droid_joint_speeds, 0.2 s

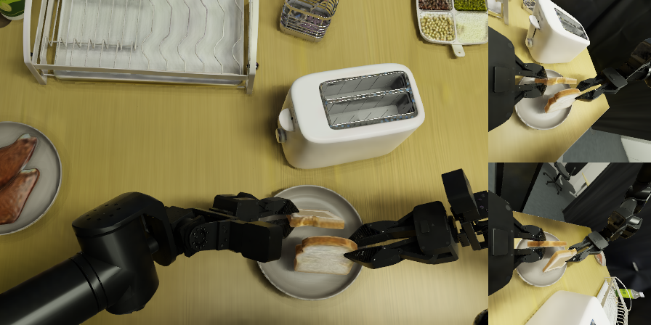R joints -26 -63 64 -123 -46 24 33, 228 -29 110, -12 83 -55, 93 -10 -34, 12. L joints -19 68 -62 -122 7 5 -24, 290 62 91, 16 -77 -62, -94 8 -34, 8. Camera 152 211 927, 27 -8 -96, -3 -100 7

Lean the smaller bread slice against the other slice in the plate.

[0.00, 0.06, 0.02, 0.09, 0.05, -0.04, 0.03, 0.89, 0.03, -0.02, -0.02, 0.06, -0.04, -0.05, 0.03, 0.93]
